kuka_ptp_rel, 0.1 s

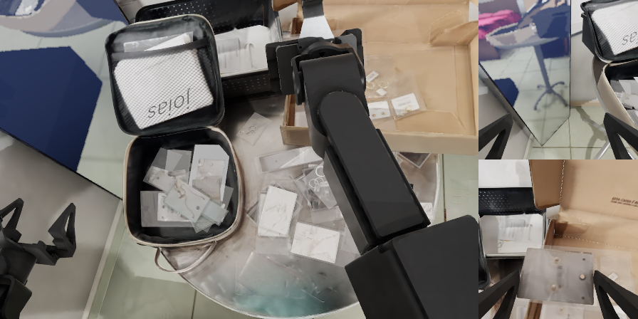R joints -71 25 75 -53 -73 -13 40, 713 -199 227, 68 16 -71, 24 -97 1, 82. L joints -4 -5 2 104 4 1 -32, 443 239 117, 93 3 -38, 3 -100 -1, 99. Camera 378 -206 750, 28 16 -95, 14 -98 -13

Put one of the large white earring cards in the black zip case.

R: PTP_REL {A1 0.45, A2 -0.20, A3 0.08, A4 -2.76, A5 0.42, A6 -2.93, A7 0.43}
R: GRIP(75.8)
